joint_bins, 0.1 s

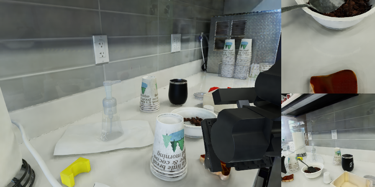R joints 61 93 59 -54 53 90, 230 191 28, 70 -37 -61, -49 -87 -4, 73. Camera 72 540 315, 76 -57 -31, -61 -79 -3

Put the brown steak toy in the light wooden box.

127 128 125 133 127 125 253
